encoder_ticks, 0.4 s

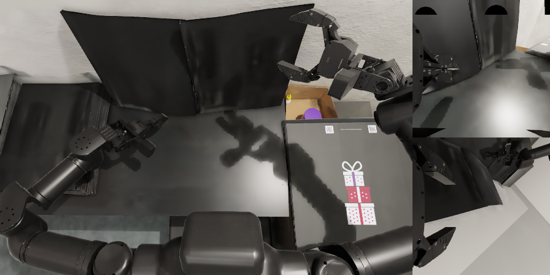R joints 90 -104 -113 -108 -38 -1 42, 550 -157 521, 56 78 -27, 56 -11 82, 108. L joints 113 99 94 -112 -16 -7 -20, 489 227 112, 60 -51 -62, -47 40 -78, 1. Camera 145 -7 1083, 26 6 -96, 1 -100 -6
3074,863,766,823,1615,2033,2523,108,3337,3173,3115,773,1870,1973,1818,1

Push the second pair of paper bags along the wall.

3074,863,766,823,1615,2033,2523,108,3362,3227,3080,849,1839,1970,1875,0
